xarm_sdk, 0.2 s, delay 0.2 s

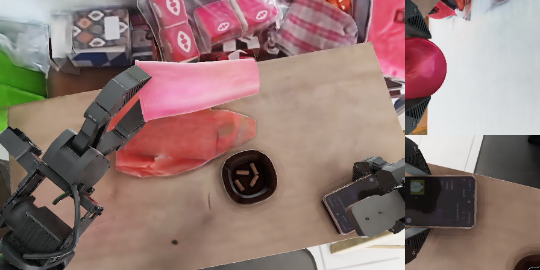R 216 -298 23, 0 0 -100, 96 27 0, 79. L 408 69 256, 67 -74 0, 0 0 100, 87. Camera 168 31 782, 28 -4 -96, -16 -99 0
right.set_servo_cartesian([216.3, -298.4, 22.6, 179.7, 0.0, 105.5])
right.set_gripper_position(623)
left.set_servo_cartesian([408.0, 68.6, 256.5, 90.0, -0.1, 42.0])
left.set_gripper_position(688)

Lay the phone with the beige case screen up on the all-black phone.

right.set_servo_cartesian([215.0, -299.9, 12.3, 179.9, 0.0, 105.1])
right.set_gripper_position(519)
left.set_servo_cartesian([407.9, 68.6, 256.6, 90.0, -0.1, 42.0])
left.set_gripper_position(566)
